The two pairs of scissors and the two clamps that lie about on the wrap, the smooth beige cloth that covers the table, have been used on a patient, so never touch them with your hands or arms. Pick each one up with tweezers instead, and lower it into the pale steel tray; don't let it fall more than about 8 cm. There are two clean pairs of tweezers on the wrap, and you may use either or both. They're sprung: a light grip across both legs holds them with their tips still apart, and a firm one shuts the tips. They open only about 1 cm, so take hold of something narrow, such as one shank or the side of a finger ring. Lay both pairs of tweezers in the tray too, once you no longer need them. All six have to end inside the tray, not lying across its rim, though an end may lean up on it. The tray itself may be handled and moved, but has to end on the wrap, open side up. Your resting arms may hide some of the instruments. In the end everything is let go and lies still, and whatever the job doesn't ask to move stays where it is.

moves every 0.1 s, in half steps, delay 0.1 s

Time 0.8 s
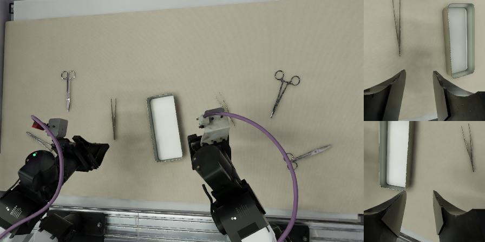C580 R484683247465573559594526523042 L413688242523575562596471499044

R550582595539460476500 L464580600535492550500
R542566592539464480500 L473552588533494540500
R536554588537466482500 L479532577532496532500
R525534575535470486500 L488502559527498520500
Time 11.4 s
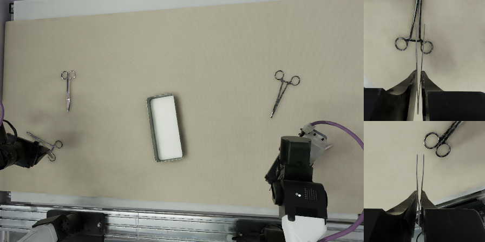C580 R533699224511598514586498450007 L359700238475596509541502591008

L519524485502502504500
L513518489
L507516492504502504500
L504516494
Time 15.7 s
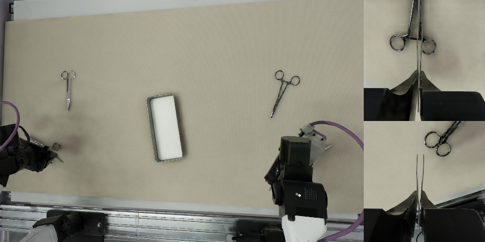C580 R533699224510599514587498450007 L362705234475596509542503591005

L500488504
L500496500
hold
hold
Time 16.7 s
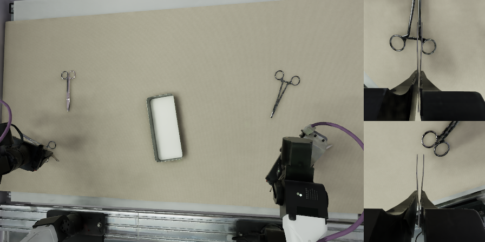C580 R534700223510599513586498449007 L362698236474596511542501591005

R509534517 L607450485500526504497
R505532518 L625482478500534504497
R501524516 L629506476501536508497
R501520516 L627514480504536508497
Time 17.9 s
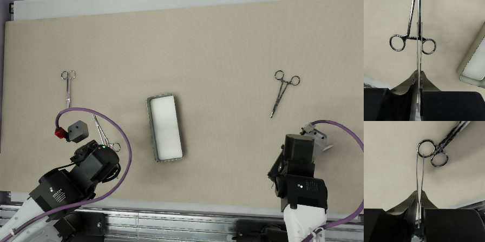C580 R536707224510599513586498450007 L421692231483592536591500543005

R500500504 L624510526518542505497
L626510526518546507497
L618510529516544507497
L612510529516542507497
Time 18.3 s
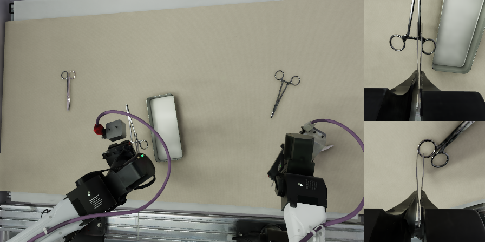C580 R536707225510599513587498450007 L441693233490589544598500522005

L586508527514536507497
L570506524512530507497
L541504517510520505497
L523504517508512503497
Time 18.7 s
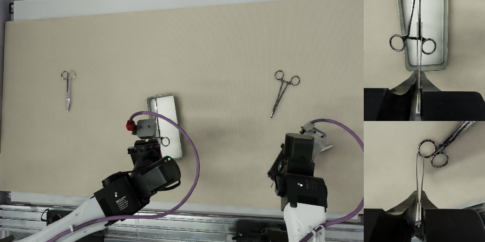C580 R536707225510599513587498450007 L454694234497587549600501505005

L509506511506506504497
L507506510506504502497
L507506510506502502497
L507506510506502502497
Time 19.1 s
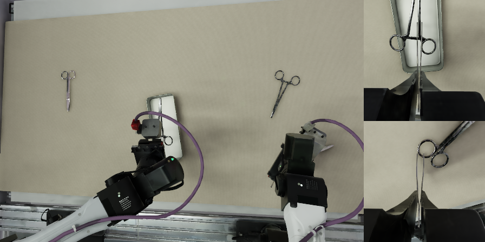C580 R536707225510599513587498450007 L455694235498587550600502502005

L504506508
L504508506
L502506502
hold
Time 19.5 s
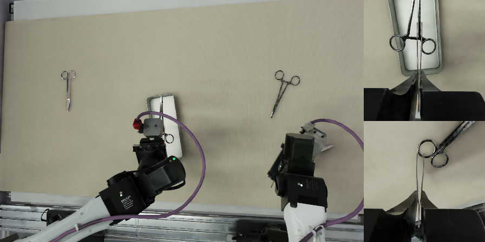C580 R536707225510599513587498450007 L456694236498586552600502501005

hold
hold
hold
L498502498
hold
L498502498
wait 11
L500506496
L500512494
L502514494
L501520492
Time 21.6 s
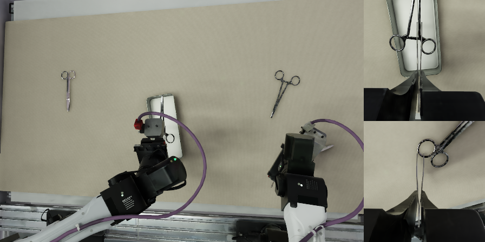C580 R536707225510599513587498450007 L456695236497585552600503500005

L506520494
L506518496
L510516497
L512516499
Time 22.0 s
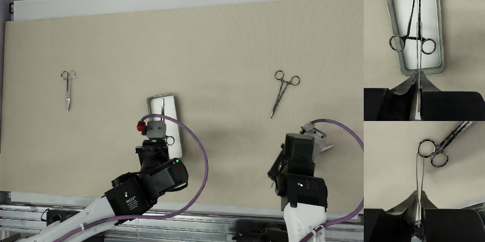C580 R536707225510599513587498450007 L456698234496586551600505499005

L510516499502496496497
L510518499
L508520499
L508516501
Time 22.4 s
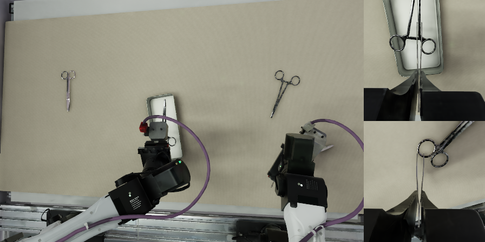C580 R536707225510599513587498450007 L457700234496586551600505500005

L506518502
L506518504504498496497
L506516504
L506518504
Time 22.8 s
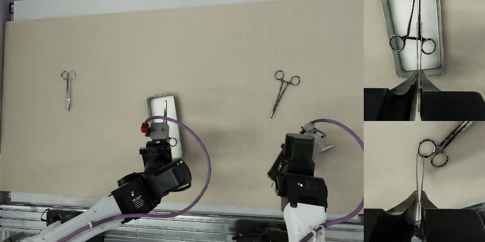C580 R536707225510599513587498450007 L457702233496586551600505500005

L506520504
L506520504
L506522504
L504524504
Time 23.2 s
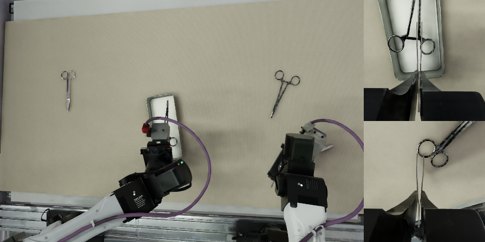C580 R536707225510599513587498450007 L457704233497586551600504500005

L504522504
L504522504
L504520504
L504516504
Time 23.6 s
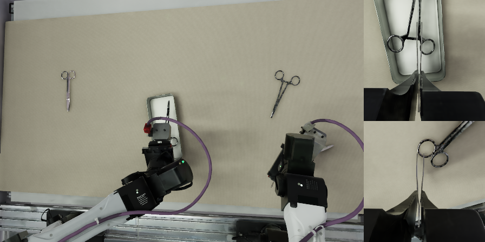C580 R536707225510599513587498450007 L457707233496586551600505500005

L504518504
L506518504
L506518504
L500500500500500500497
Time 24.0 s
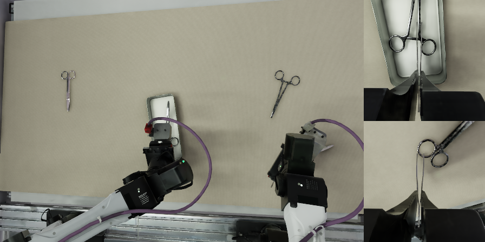C580 R536707225510599513587498450007 L457709233496586551600504500005

L500500500
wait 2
R498492500 L500504500
R498482500 L500506500
R499478508510508495500 L500506500500500500514
R497480516519516489500 L498506500
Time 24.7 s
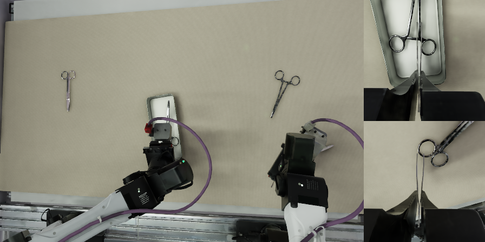C580 R536706225510599514587498450007 L457709234497586552600504500005

R497496512517516489500 L500506500
R496514506511512491500 L500506500500500500491
R500530500502508496500 L500506500500500500490
R499538492498506498500 L500504500500500500494
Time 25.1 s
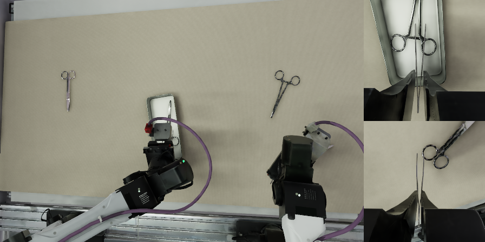C580 R536703228514597522584500446007 L457709234496586552600504500010

R500530494 L500488500
R500526496 L500474500
R500522494 L500446500
R500520494 L500420500
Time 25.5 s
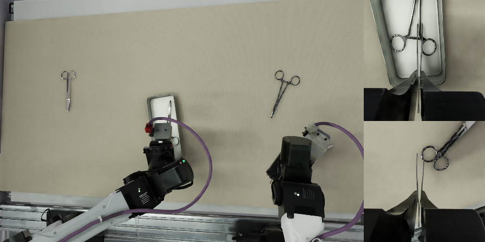C580 R536704228515596522584500445007 L457709233496586551600505500006

R499520492 L502406502
R499520492496504498500 L504402502
R498518492 L500422500
R498512496 L498440498
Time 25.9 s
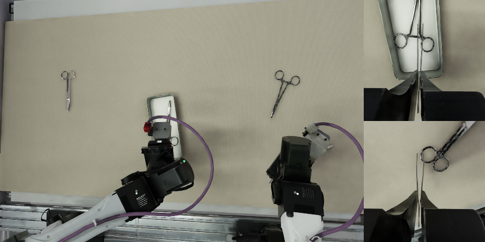C580 R536706227515597521583499444007 L457702234495586551600506500006

R498504500 L498454498
L502460500502500494500
L504458502503500492500
L506458504503500492500
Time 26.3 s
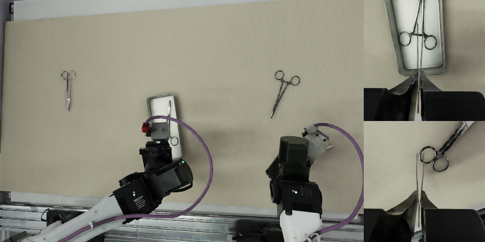C580 R536707227516596521582499443007 L456701233493586550600508500006

L508460503503500492500
L508470503504500494500
L504488502
L498504498
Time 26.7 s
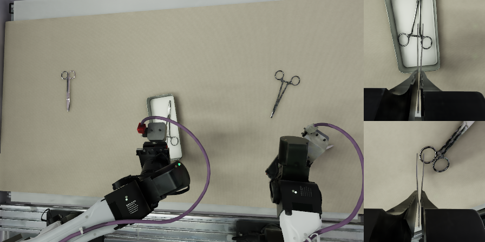C580 R536707227516596521582499443007 L457695234497585552600504500006

L498508498
L500508500
L500508500
L500508500
L500508500
L500508500
L500508500
L500508500
L500508500
L500506500
L500506500
L500506500
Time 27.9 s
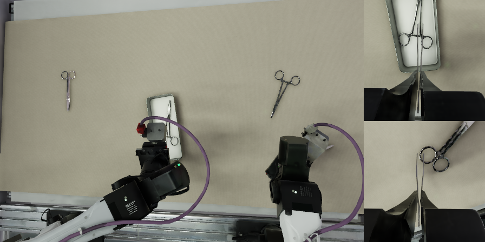C580 R536707227516596521582499443007 L457695234497585552600504500006

L500504500
hold
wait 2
R500496500490498507500 L494478504
R500494500481498513500 L487454509
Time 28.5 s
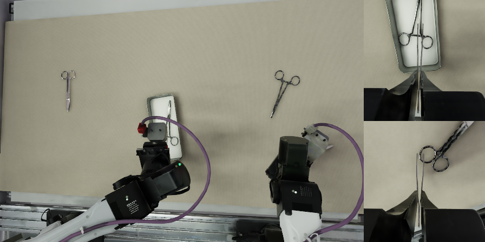C580 R536707227516597521582499443007 L457695234496586552600505500006

R500490504473498518500 L450454529506500500500
R503484512475500520500 L417454547512500497500
R501484510481500517500 L378468568518500497500
R498488502485500515500 L361480581524500495500
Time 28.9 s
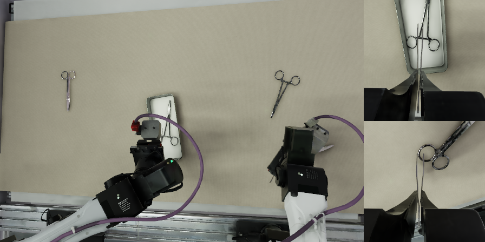C580 R536707227510599508583496444007 L450693236495585552600506500006

R496494500491498513500 L367488589528504494500
R498498500495500508500 L378494592530508494500
R500496504498500506500 L382494598532510494500
R501494508 L388492597534512492500
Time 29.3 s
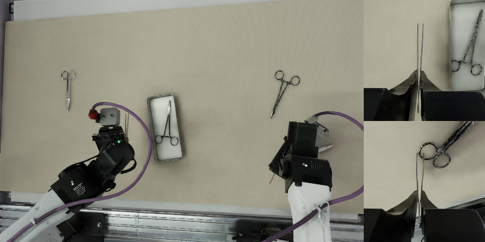C580 R535707227506600502583496445007 L425695247492580559600507504006

R502494508 L392496599533514490500
R502494508 L398498599535516490500
R502494508 L425522587531518490500
R502494508 L452544573527520490500
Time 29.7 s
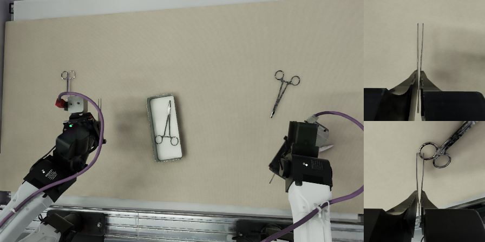C580 R536707227505600502583497445007 L403700258490574566599507508006

R500494506 L491552555521520491500
R500496504 L511558543517518491500
L518538535515514491500
L518518533517510491500
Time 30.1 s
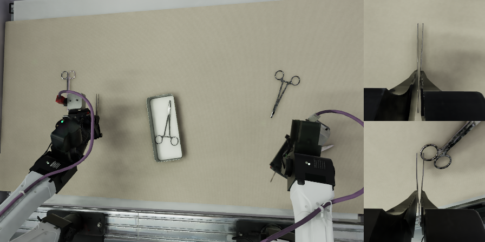C580 R536707228504600503583498445007 L398713262493572569600507503006

L514502531517508491500
L512500525515506491500
L509498517511506491500
L509498511508506494500
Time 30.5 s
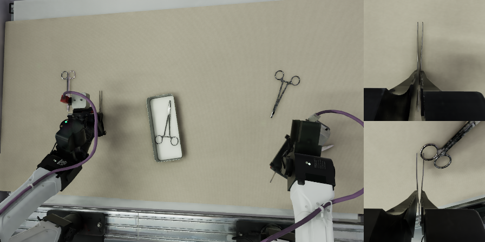C580 R536707227504600503583498445007 L399715265495569573600505502006

L506498508504506494500
L506498506504506494500
L504498506502504494500
L504498506502504494500
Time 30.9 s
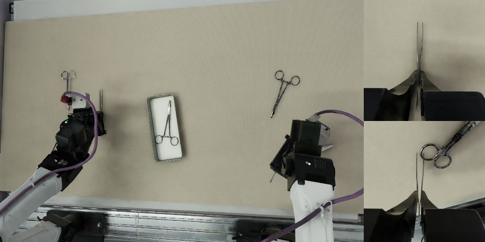C580 R536707228504600503583498445007 L399715266496568574600505501006

L504498504502504496500
L504498504
hold
hold
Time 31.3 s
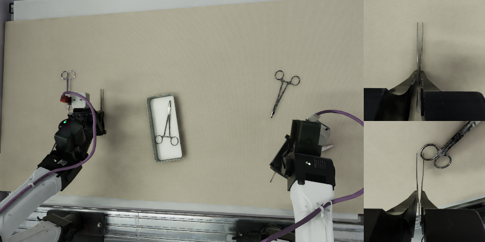C580 R536707228504600503583498445007 L400715266499567574600503499006

hold
hold
hold
R502506500 L496500500500498500521
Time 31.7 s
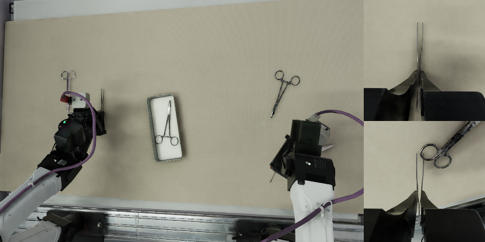C580 R536707228504600503583498445007 L400715266499567574600502499006

R502510498 L496500500500498500521
R502510498 L496502500500498500515
R502510496
R500512496500500500492 L500504498500500500483
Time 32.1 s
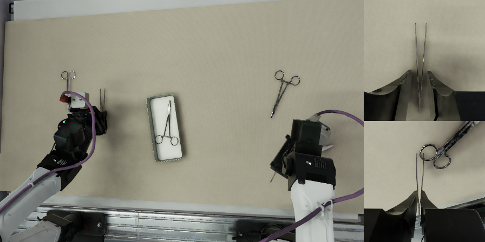C580 R536707227504600502583498444007 L400715266499567574600502499026

R500512496500500500492 L500504498500500500483
R500512494 L500504498500500500488
R500512494
R500512494
